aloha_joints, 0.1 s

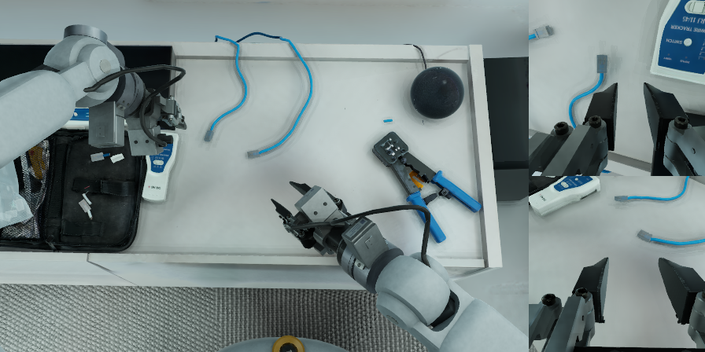R joints -61 51 -9 125 32 -41 7, 398 17 98, 59 57 -57, 70 -72 0, 43. L joints -44 -48 107 -84 30 -44 15, 526 209 72, 8 -31 -95, 2 95 -30, 23. Camera 156 47 1091, 27 0 -96, 2 -100 0
[-0.773, -0.841, 1.876, -1.464, 0.522, -0.764, 0.267, 0.24, -1.068, 0.896, -0.163, 2.182, 0.562, -0.718, 0.119, 0.44]

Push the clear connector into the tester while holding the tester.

[-0.752, -0.861, 1.870, -1.427, 0.584, -0.787, 0.184, 0.22, -0.974, 0.944, -0.267, 2.126, 0.568, -0.724, 0.150, 0.31]
